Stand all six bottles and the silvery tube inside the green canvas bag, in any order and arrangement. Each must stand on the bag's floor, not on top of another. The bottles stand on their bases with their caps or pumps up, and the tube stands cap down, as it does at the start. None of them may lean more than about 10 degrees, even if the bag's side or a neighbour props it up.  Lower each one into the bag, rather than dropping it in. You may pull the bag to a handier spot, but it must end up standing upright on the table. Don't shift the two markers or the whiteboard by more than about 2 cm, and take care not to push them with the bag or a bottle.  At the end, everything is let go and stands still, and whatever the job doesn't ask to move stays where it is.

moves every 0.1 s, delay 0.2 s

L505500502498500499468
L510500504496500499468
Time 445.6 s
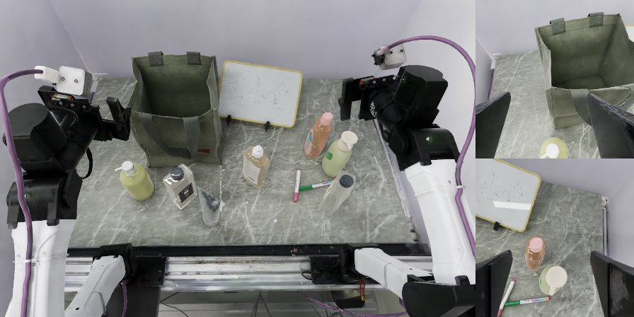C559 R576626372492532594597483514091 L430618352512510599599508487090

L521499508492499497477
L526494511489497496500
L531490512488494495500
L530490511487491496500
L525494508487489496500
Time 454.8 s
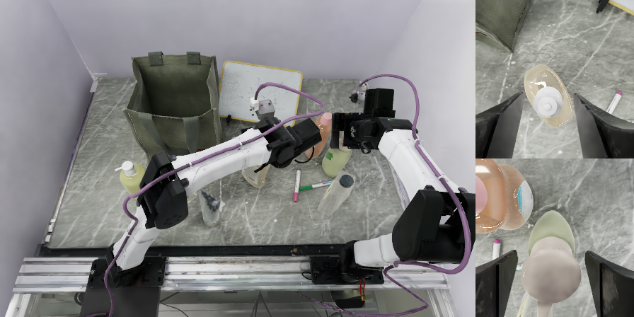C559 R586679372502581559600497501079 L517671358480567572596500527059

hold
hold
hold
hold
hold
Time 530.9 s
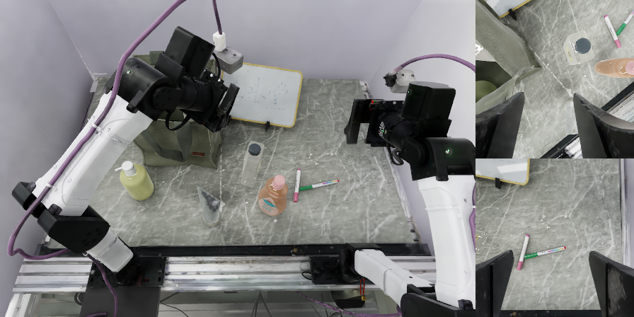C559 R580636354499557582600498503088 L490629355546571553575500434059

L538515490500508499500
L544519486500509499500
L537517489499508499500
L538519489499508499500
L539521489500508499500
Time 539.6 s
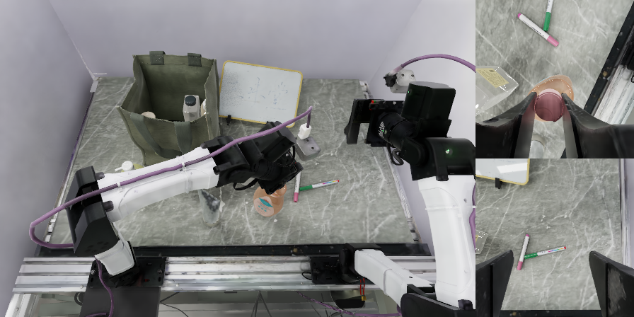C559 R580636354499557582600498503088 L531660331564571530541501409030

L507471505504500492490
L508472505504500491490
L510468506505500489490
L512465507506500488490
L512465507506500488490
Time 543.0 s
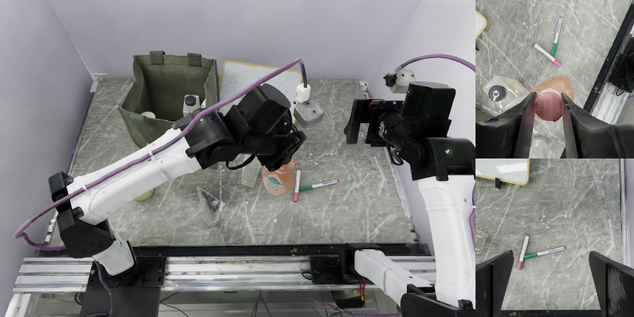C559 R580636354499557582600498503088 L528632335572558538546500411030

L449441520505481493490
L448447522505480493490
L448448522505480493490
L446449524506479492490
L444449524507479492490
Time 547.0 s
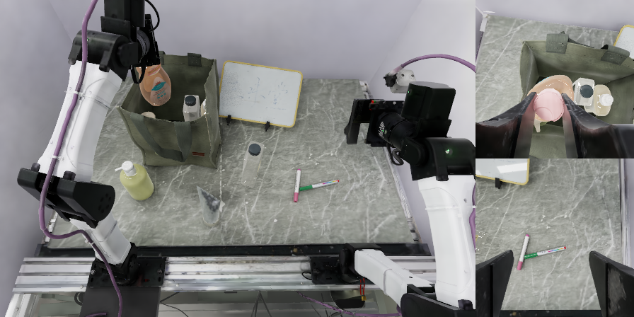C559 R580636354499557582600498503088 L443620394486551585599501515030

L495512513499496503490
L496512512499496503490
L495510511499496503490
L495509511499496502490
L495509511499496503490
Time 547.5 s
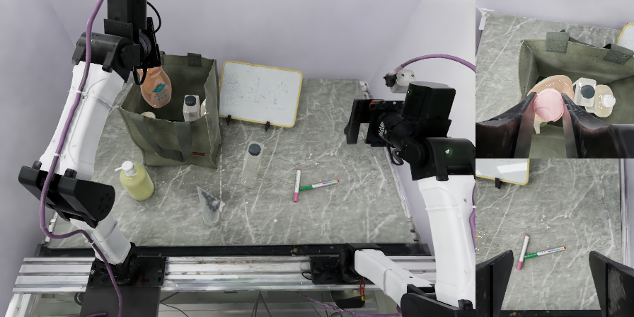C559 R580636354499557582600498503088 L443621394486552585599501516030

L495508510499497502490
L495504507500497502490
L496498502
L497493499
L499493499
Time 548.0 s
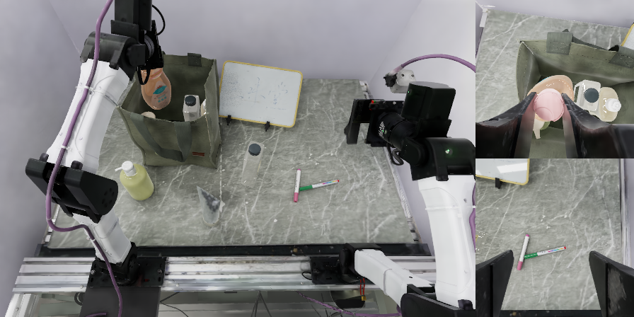C559 R580636354499557582600498503088 L442626397483553583598503518030

L500495498
L501496497
L501496497
L501496497
L501496497
L501496497
L500496498
L500496498
L501496498
L501496498
L501497498
L500497498
L501497498
hold
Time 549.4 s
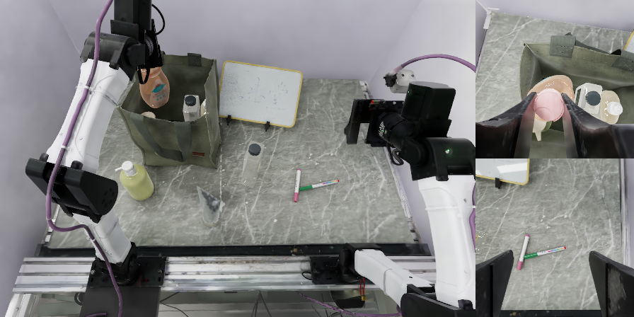C559 R580636354499557582600498503088 L442625398482552583598504519030

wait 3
L500509502498500500490
L499516503497500501490
L499528506495500501490
L499541508493499501490
L499551510491499501490
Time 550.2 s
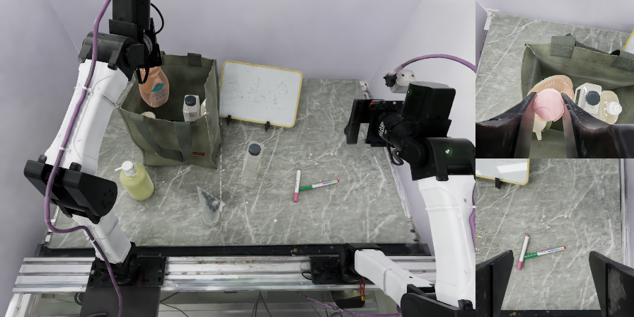C559 R580636354499557582600498503088 L442624397482552584598504519030

L498554511491499500490
L498551512492499500490
L498549514493499499490
L498548514493499499490
L498550514493499499490
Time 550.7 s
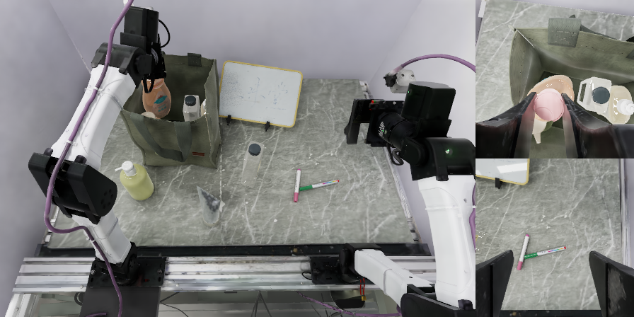C559 R580636354499557582600498503088 L442637399481558579598507519030

L498553513492499499490
L498556512492499499490
L498556511491499499490
L497554511492499499490
L496552512492499499490
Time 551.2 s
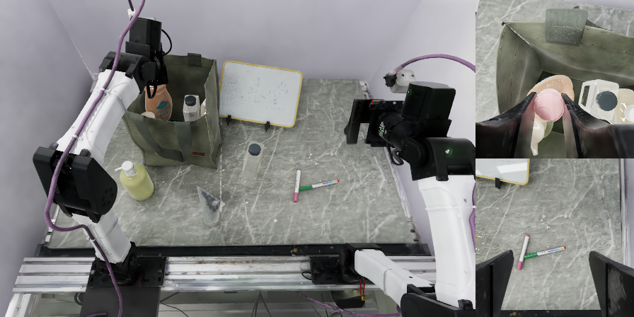C559 R580636354499557582600498503088 L441645401480560578598507519030

L494552512493499498490
L495545509493499498490
L492543507494500498490
L491540506494500497490
L490539506495500497490
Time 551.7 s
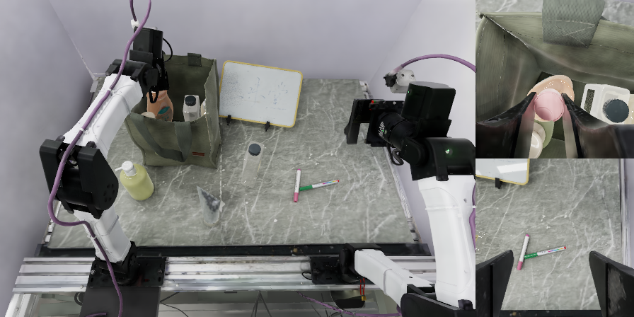C559 R580636354499557582600498503088 L440653404480561576598506520030

L492535504494500498490
L492531503495501498490
L493529502495501497490
L491528501495501497490
L489526501496501496490
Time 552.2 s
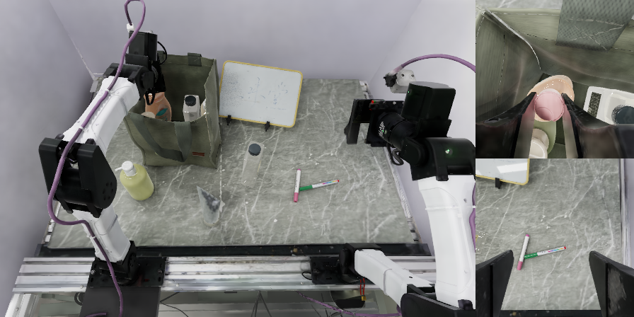C559 R580636354499557582600498503088 L437657405482562576598504520030

L489524500496501496490
L492523500496501497490
L495520500496501498490
L497518499497501498490
L498518499497500498490
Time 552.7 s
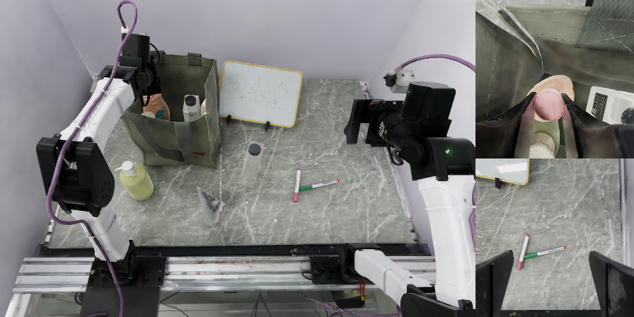C559 R580636354499557582600498503088 L434659405484563576598501520030

L498518499497500499490
L497518499497500499490
L497516499497500499490
L497512499497500499490
L498508499
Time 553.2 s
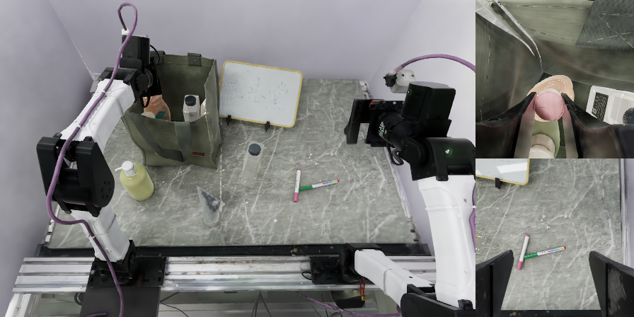C559 R580636354499557582600498503088 L434661405485564575598501519030

L500507499
L501507499
L501507499
L500506499
L501506499
L500506499
L500504499
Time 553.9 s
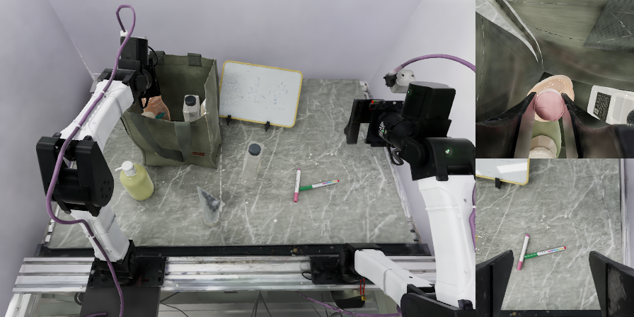C559 R580636354499557582600498503088 L433663405485565575598500519030

L500502499
hold
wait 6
L500503499
L500505500
L500505500500500500514
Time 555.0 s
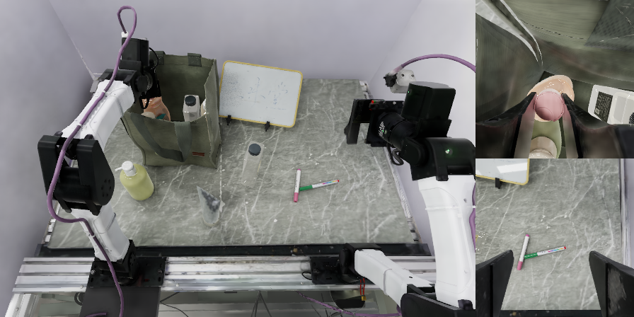C559 R580636354499557582600498503088 L433664405485565574598500519030

L500504500500500500513
L500502501501500500512
L500504499
L500507496
L500509494496500500500
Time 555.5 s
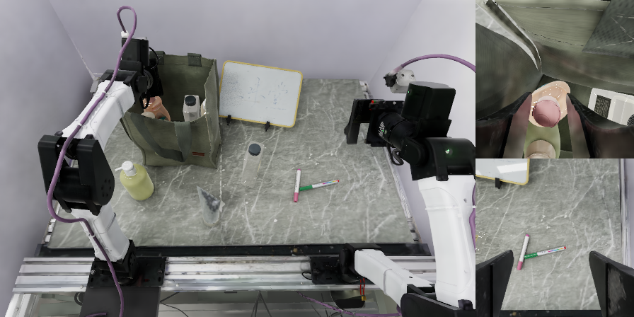C559 R580636354499557582600498503088 L433663407486563576598500519042

L500509493496500500500
L500509494496500500500
L499509494496500501500
L499501494496500501500
L499493493496500501500
L500482495496500500500
L500469498
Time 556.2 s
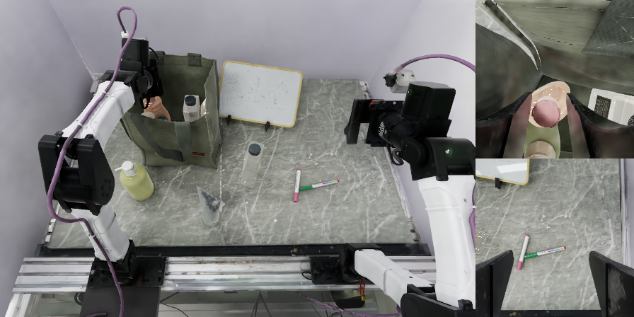C559 R580636354499557582600498503088 L433664406485564575598500519042

L499460500
L497464498
L490470492499501501500
L484472489
L480464484499502501500
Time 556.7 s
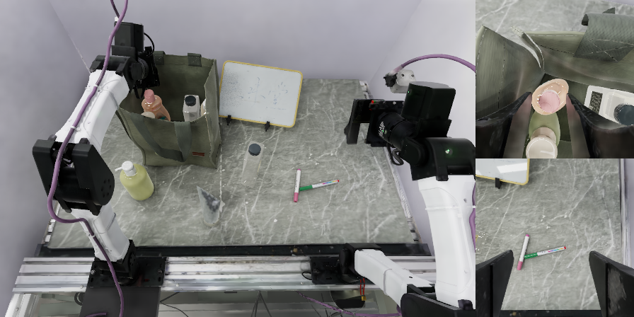C559 R580636354499557582600498503088 L433652405486564576598500519042

L479451480501504501500
L483442472503507501506
L486438464504510501506
L488444457504514501517
L489452454504516501513
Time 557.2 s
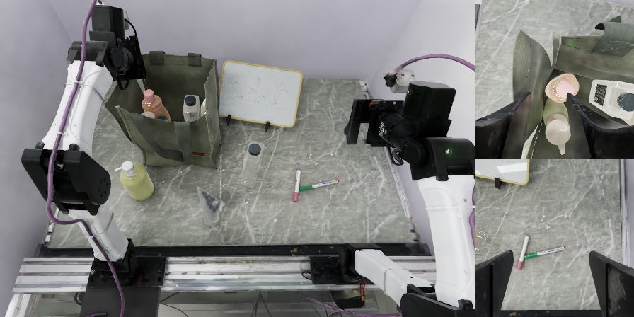C559 R580636354499557582600498503088 L426640400487565575598499517045

L493467461502516501509
L501480461501519501507
L505492460499523501507
L506499464498522500505
L506501461499523500500
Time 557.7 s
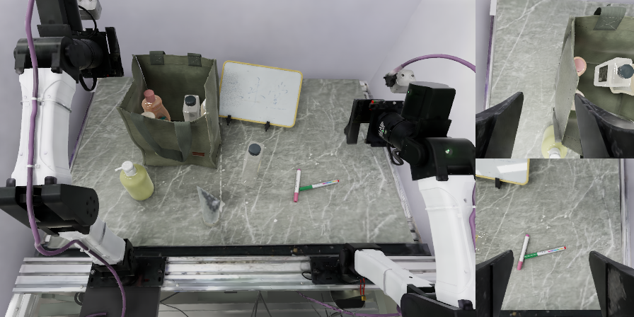C559 R580636354499557582600498503088 L420625385496561579600500505063

L509502459500525500500
L511506462499524500500
L512508461501525500500
L514510461502526499500
L514514463501525499500
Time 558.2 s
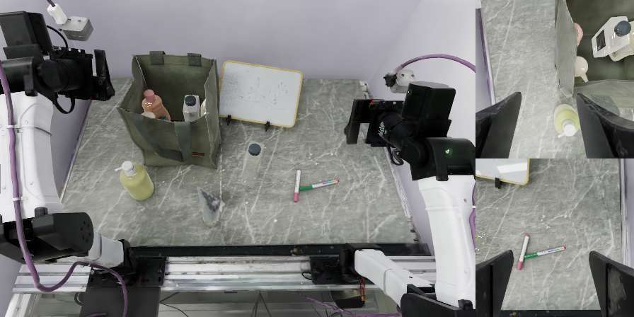C559 R580636354499557582600498503088 L417626370511562577599501485065

L516516465502526498500
L519520467503528498500
L519521474502525497500
L521525478503524497500
L523528482504525497500
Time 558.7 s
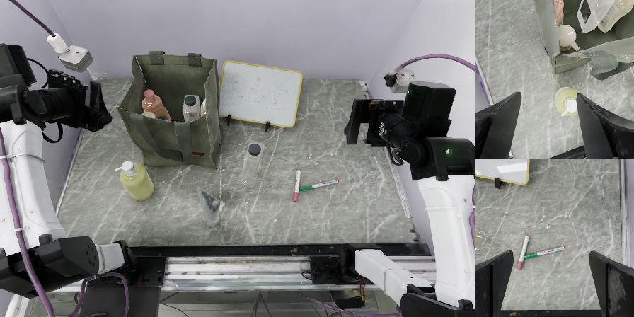C559 R580636354499557582600498503088 L418633356527562573593501464065

L523531483504524496500
L520531487506523496500
L520532490507522496500
L519532492507521496500
L516520497508517496500
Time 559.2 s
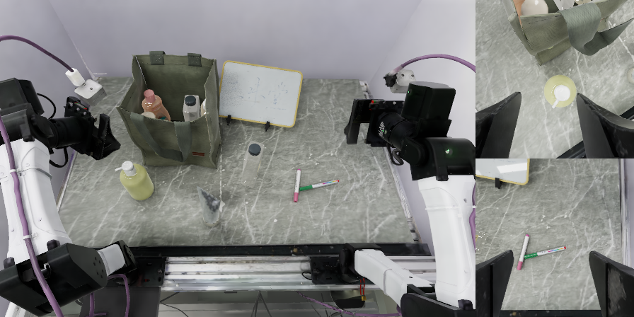C559 R580636354499557582600498503088 L422647349544563565584499445065

L513514501508513497500
L511511503508510497500
L510512503507508496500
L509510503506507496500
L508507504506506496500
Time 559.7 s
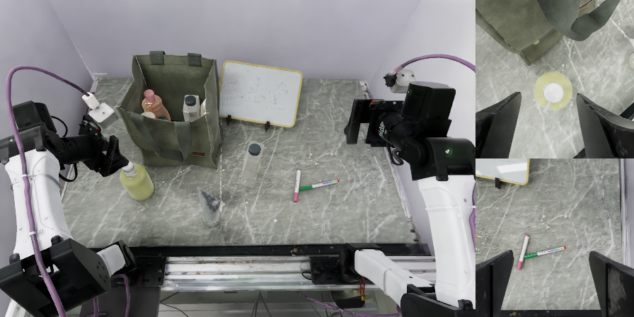C559 R580636354499557582600498503088 L425659346552561559576499435065

L508504504505506496500
L509503503505505495500
L509502503504505495500
L509503502504505495500
L508502502504505495500
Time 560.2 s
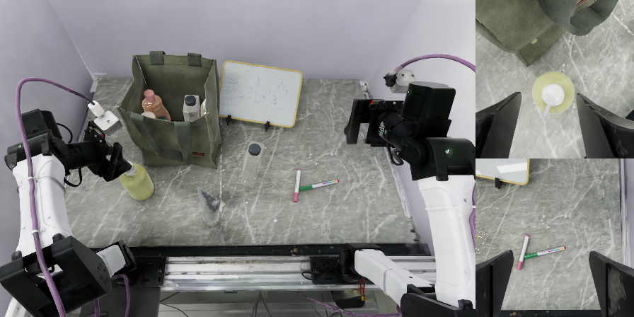C559 R580636354499557582600498503088 L425664346553560559574501432066

L508500502504505495500
L508497502503504495500
L508495502503504495500
L509495502503504495500
L509495502503504495500
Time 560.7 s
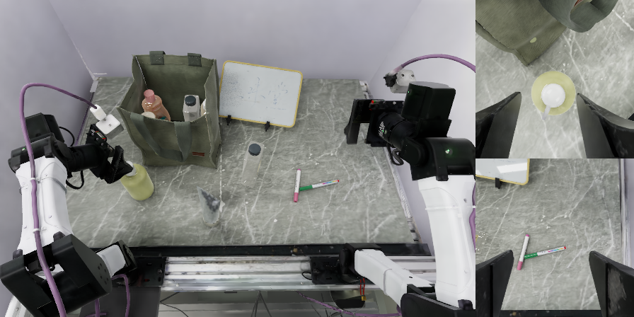C559 R580636354499557582600498503088 L425666346554560559573501432066

L509495502503504495500
L508496501502504495500
L506497501501503496500
L504499500501502497500
L502500500
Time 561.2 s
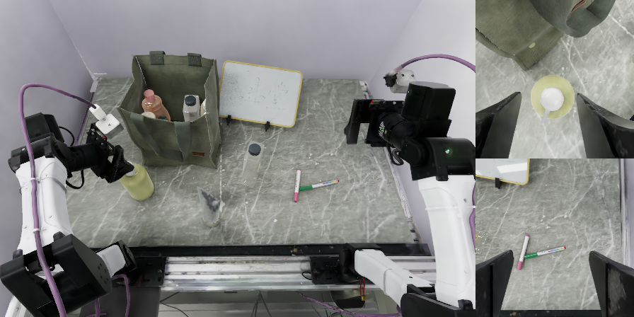C559 R580636354499557582600498503088 L427665347557557559571502430066

hold
hold
L499502499
L499502499
hold
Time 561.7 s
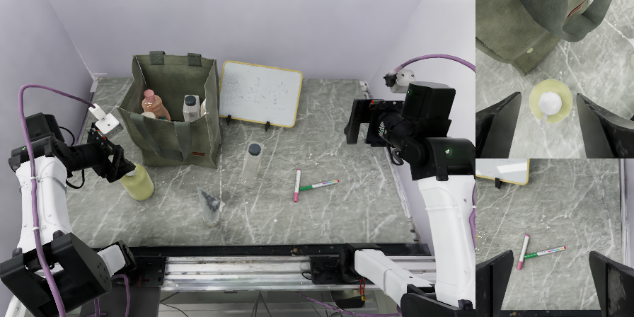C559 R580636354499557582600498503088 L428665347559555559570501429066

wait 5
L500505499
L500509500499499500500
L500518500500498500500
L499520503501497501500
L498515505502497502500
L496509507504496503500
L495506508505496504500
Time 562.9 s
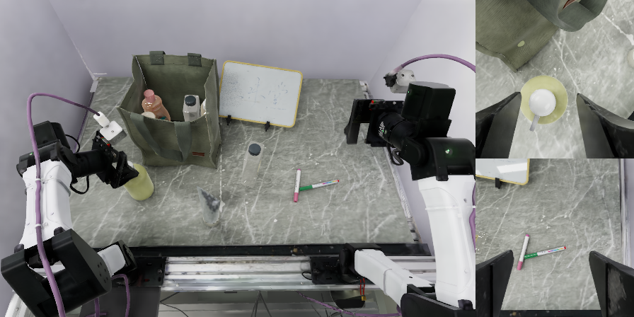C559 R580636354499557582600498503088 L429672345560556557571496429066

L496508507504497504500
L496507507503497503500
L495506507503497503500
L496506506502497503500
L496506506502497504500
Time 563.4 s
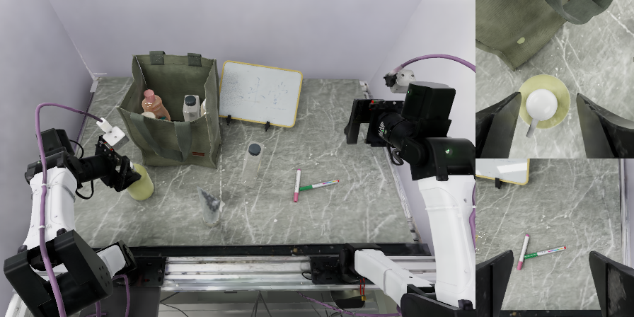C559 R580636354499557582600498503088 L429676345559555559572497431066

L496504506502497504500
L496502506502498504500
L496499505503498504500
L496497505503498504500
L497497504502499503500
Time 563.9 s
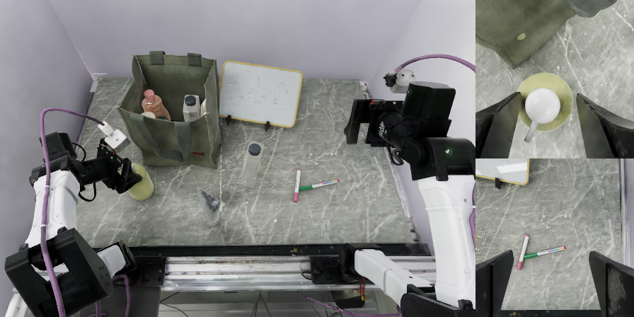C559 R580636354499557582600498503088 L428679346558555560574497432066

L497497504502499503500
L497497504502499503500
L497497504502499503500
L498497503
L499498502
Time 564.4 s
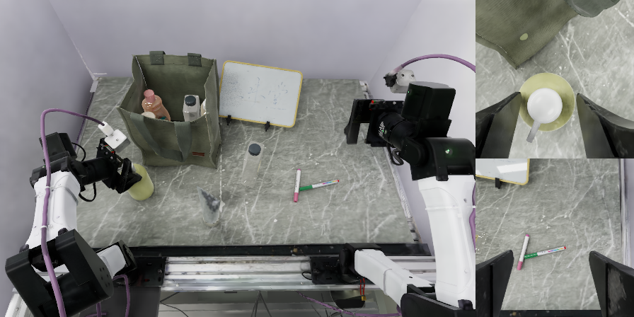C559 R580636354499557582600498503088 L428679346556555561574499433066

hold
hold
hold
L500500501500500500460
L500500501500500500460
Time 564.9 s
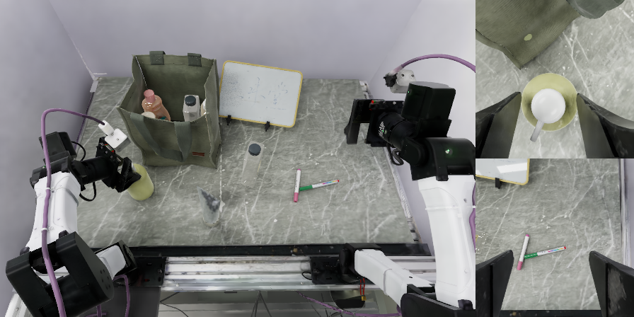C559 R580636354499557582600498503088 L427679347555556562575501433066

L500500501500500500460
L500501499499500499470
L500501499499500499470
L500501499499500499471
L501493499
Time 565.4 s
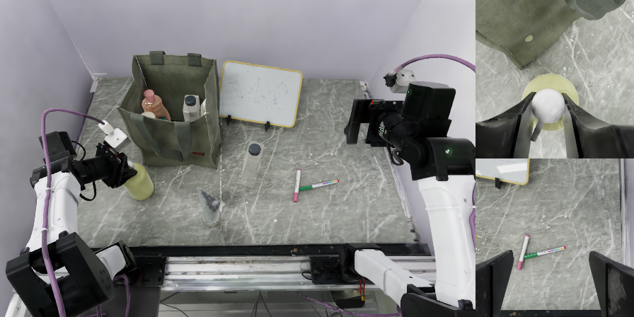C559 R580636354499557582600498503088 L427678347555555563575501433031

L501486499
L501471499
L501457499
L501448502
L502446504505501500490
L504461503505502499490
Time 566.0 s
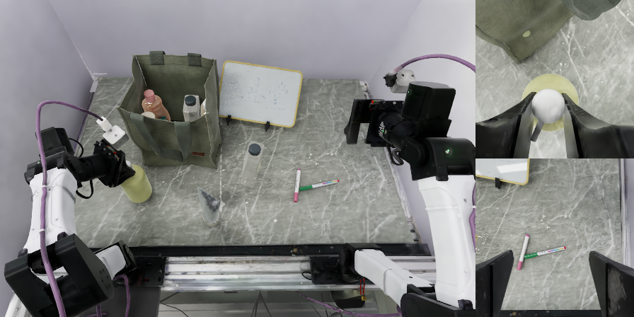C559 R580636354499557582600498503088 L427674346554559560576498435031

L505475501503502498490
L505484501503502498490
L504485502504502499490
L502483505506501499490
L502482507507501500490
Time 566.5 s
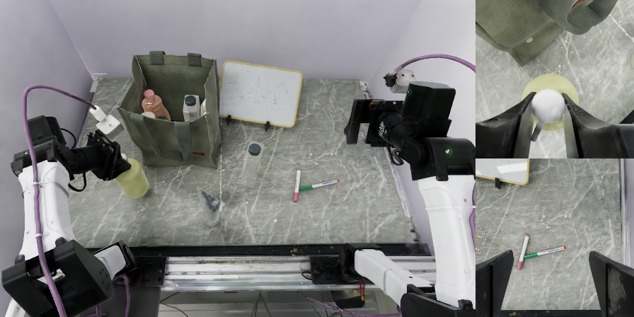C559 R580636354499557582600498503088 L427667345554559560576497435031

L502483507507502500490
L502486506506502500490
L503490504505502499490
L503493502504501499490
L503495501503501499490
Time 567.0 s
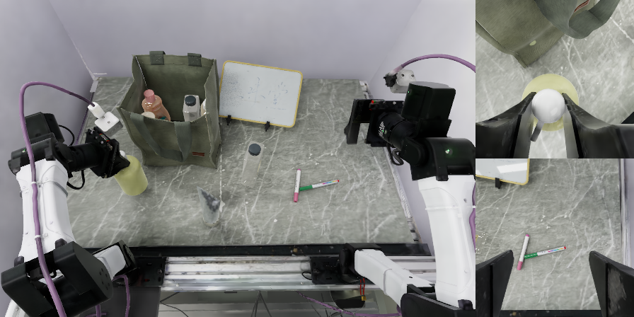C559 R580636354499557582600498503088 L427664346553559561576499435031

L502496501
L501499502
hold
hold
hold
